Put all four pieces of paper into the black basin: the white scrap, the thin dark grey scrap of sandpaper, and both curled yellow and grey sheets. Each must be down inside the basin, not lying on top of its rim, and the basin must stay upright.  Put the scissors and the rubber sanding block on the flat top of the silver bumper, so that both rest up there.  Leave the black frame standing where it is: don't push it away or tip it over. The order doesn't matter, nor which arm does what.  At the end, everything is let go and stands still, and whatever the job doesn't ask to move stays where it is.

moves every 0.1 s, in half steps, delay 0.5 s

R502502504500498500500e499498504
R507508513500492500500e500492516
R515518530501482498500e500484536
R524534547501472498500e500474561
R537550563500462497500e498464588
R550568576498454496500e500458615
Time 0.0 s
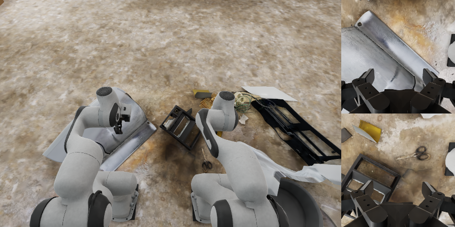C558 R563742373498600498495498400085e562657256 L433740377502600501501501400085e432657257

R559580586498446493500e504456636
R564594593496440492500e507460654
R569604593496436492500e513466666
R571614590493432492500e515476673
R572620586493430492500e518488676
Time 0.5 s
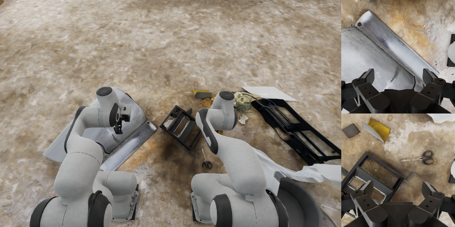C558 R565746378499600501509501400085e561655262 L433740377502600501501501400085e432657257

R573624579493430492500e520498673
R569624571493434492500e524510665
R565620560493438492500e524518652
R560612550495444493500e525524635
R551598541495450493500e523526616
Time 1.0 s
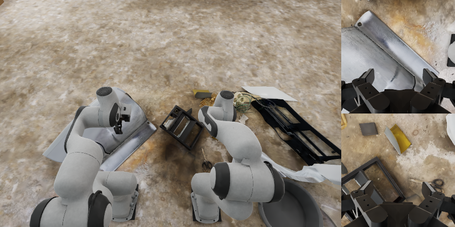C558 R576761393502600503545501411085e562649284 L433740377502600501501501400085e432657257

R542580531497460495500e519524592
R531558522497470495500e513520567
R522534515498482496500e509514543
R514518511500488497500
R511508509498492499500
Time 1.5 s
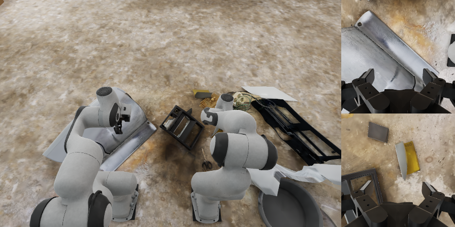C558 R586782403505600502575498434085e566650308 L433740377502600501501501400085e432657257

R508506506498494499500
R507508503
R507508501
R507508501
R506508502
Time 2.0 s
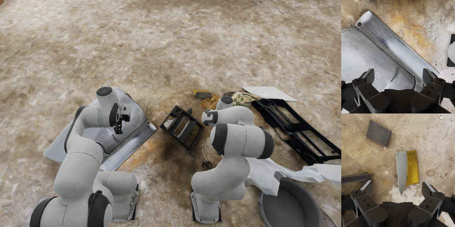C558 R590790406506600502583496444085e568652318 L433740377502600501501501400085e432657257

R503504503
hold
hold
hold
hold
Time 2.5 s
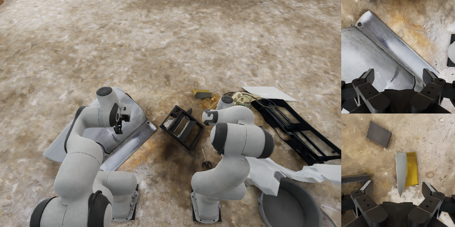C558 R591790406507600502584496446085e568652318 L433740377502600501501501400085e432657257

hold
hold
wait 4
R500510497500500500475
R501520496500502500475
R504544495500502500477
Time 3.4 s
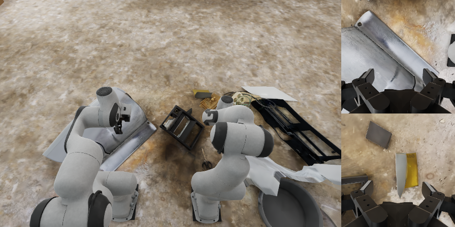C558 R591791407507600502584495447085e568653320 L433740377502600501501501400085e432657257

R505566497500502500486
R506584499
R504594501
R504580501503500500495
R503562503503500500495
R503540505503502500484
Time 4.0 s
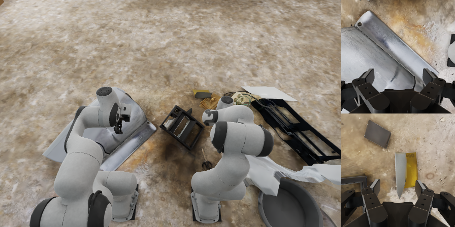C558 R591793406507600501584495447060e568654321 L433740377502600501501501400085e432657257

R504524508503502500487
R505512509503502500460
R504508511503502500460
R504506508503502500461
R502506507503502500470
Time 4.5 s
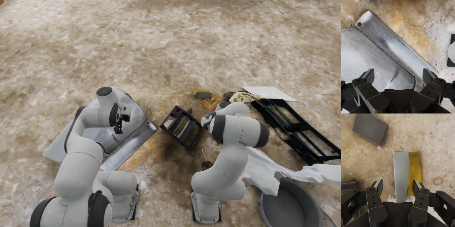C558 R592806405507600500584495447051e570658331 L433740377502600501501501400085e432657257

R502506507503502500480
R502508507503502500490
R503506505503502500491
R502506504503502500491
R502504504501502498491
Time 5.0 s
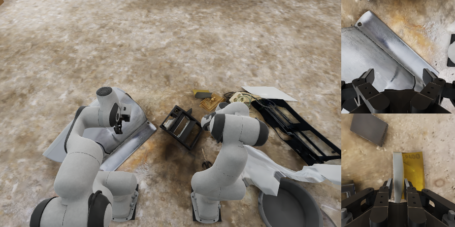C558 R592807405507600500584495447015e570659332 L433740377502600501501501400085e432657257

R503504503
R502504501
R502504501
R502504501
R502476501
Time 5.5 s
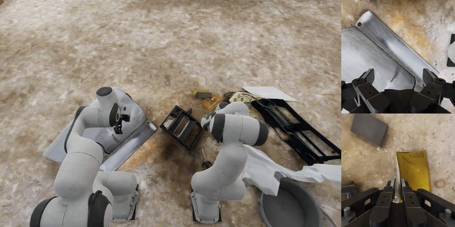C558 R592807406507600501584495447009e570659333 L433740377502600501501501400085e432657257

R502448501
R519404495500508500491
R533364485500516500491
R552338467499528502491
R538366462499524502491
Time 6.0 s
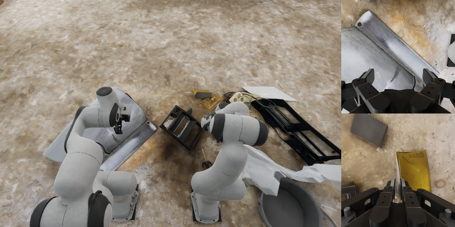C558 R592807406507600501584495446009e570659332 L433740377502600501501501400085e432657257

R543366453497528503491
R545368447495532503491
R553360443495538503491
R562348445496540502491
R565342444496542502491
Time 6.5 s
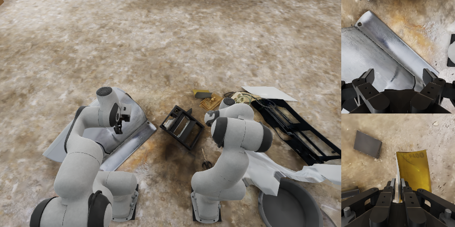C558 R599794408509600503579495439009e570655324 L433740377502600501501501400085e432657257

R563342443496542502491
R561344444497542503491
R558346444497542503491
R558348444497542503491
R532390454495530503491
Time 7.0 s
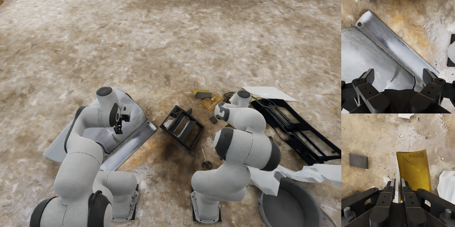C558 R612772404509600502563495423009e569650308 L433740377502600501501501400085e432657257

R508432465495516503491
R483468473493506505491
R473488476493502505491
R472490477493500505491
R473490479493498505491
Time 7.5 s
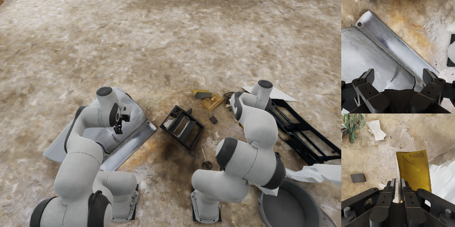C558 R628745398511599501540497408009e568648297 L433740377502600501501501400085e432657257

R475488483496498505491
R480488487
R486488492
R492494494
R495500496
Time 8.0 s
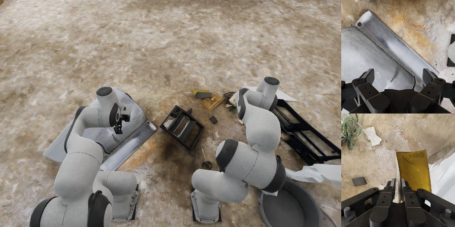C558 R630741396510599499535496406009e568648295 L433740377502600501501501400085e432657257

R497506497
R497508500
R497506500
R499504502
hold
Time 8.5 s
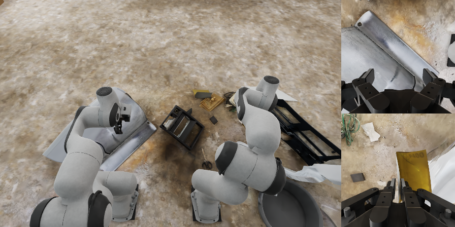C558 R628738394509600498535495407009e567648293 L433740377502600501501501400085e432657257

R501500506
R502500504
R502500504
R502500504
R502500504
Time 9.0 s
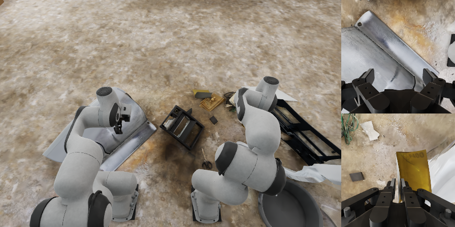C558 R627739393509600497535494407009e567648292 L433740377502600501501501400085e432657257

R503500503
R511500496500502500491e502500501
R536502478500510500491e500500500
R574502446500524500491e501500498
R615504408500540500491e501500493
R648504367499556502491e500500490
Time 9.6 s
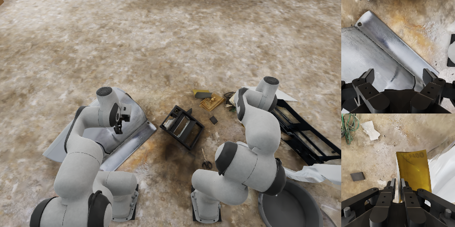C558 R627739394508600498535495406009e567648292 L433740377502600501501501400085e432657257

R665506327499568502491e498500486
R668508291499576502491e495500483
R658508258499584502491e491500482
R601506322497562500491e490500487
R586504307497564500491e488500486
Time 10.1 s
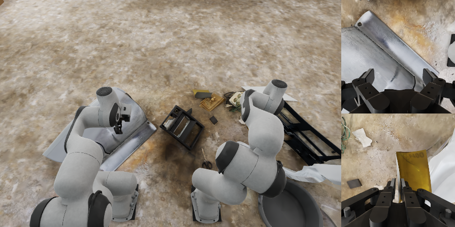C558 R638739386508600497524496403009e567648292 L433740377502600501501501400085e432657257

R571504287497570500491e486500486
R565506240497582500491e481500485
R543504296497562500491e484500487
R525502287497562500491e482500488
R505502289497564500491e481500492
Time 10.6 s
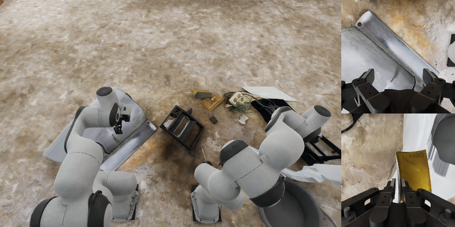C558 R668741347505600495479496402009e567648289 L433740377502600501501501400085e432657257

R491504272496570502491e479500494
R477504269496568502491e479500494
R465504298496562502491e481500495
R463502345496548502491e483500499
R468500403493534502491e487500500
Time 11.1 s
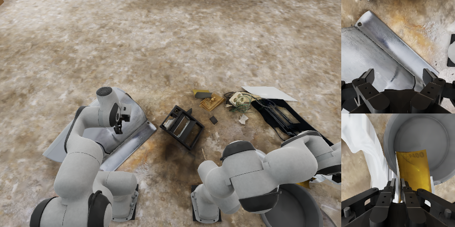C558 R679742307502600495440497420009e565648287 L433740377502600501501501400085e432657257

R479500452493520502491e492500501
R488500483493510502491
R492500494493504502491
R492500494493502502491
R493498492493502502491
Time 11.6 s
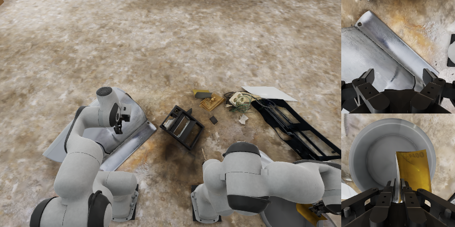C558 R676742268499600495414497449009e562648285 L433740377502600501501501400085e432657257

R495498493493502502491
R494498495
R494498498
R496498499
R496498499
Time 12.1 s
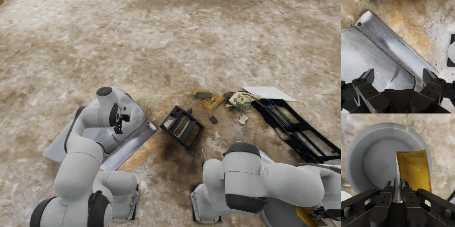C558 R675743265499600496412497453009e561648285 L433740377502600501501501400085e432657257

R496498499
R496500499
hold
hold
hold
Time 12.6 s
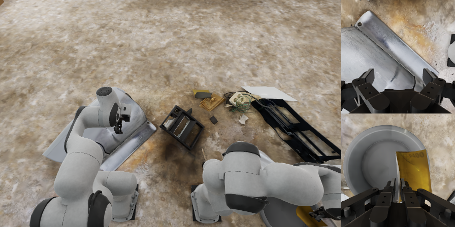C558 R675743264499600493411495454009e561648286 L433740377502600501501501400085e432657257

hold
hold
R500528490
R501556480
R504582473
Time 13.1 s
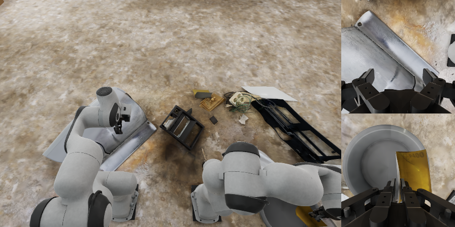C558 R674743264498600493411495454009e561648286 L433740377502600501501501400085e432657257

R510574475
R516584474
R518590474
R518600474
R518580478
R518584481
R518588484
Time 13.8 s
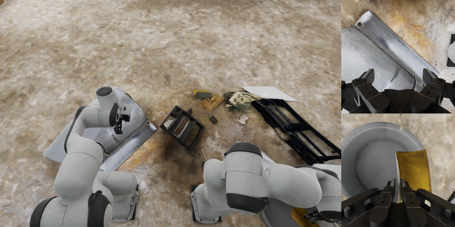C558 R672751262496600493411494456009e563648286 L433740377502600501501501400085e432657257

R520598485
R518582487
R517586488
R519590489
R519602489
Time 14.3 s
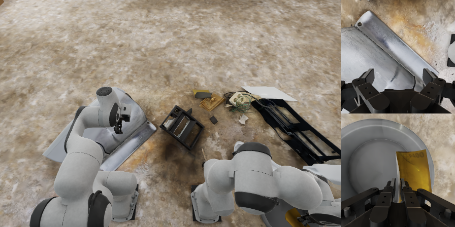C558 R672765259496600492411493456009e570649286 L433740377502600501501501400085e432657257

R516584490
R516588487
R517592488
R517602488
R517584488
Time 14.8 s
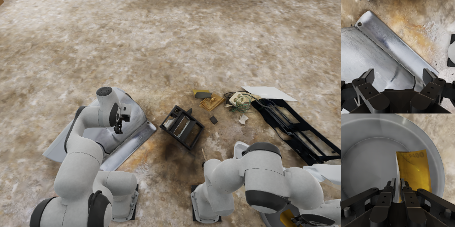C558 R672779259496600492411493455009e580650287 L433740377502600501501501400085e432657257

R517580488
R519576489
R520556488501498496539
R520540488501498496539
R521524486501498496537
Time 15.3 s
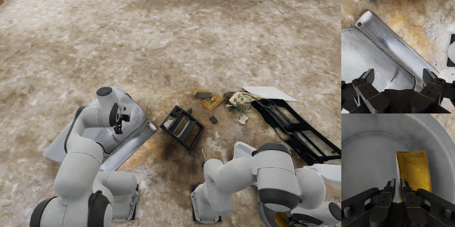C558 R672794259496600493411494455009e591654288 L433740377502600501501501400085e432657257

R524514486499498494528
R524510486499498494519
R523510488498498496510
R517512488
R512510492
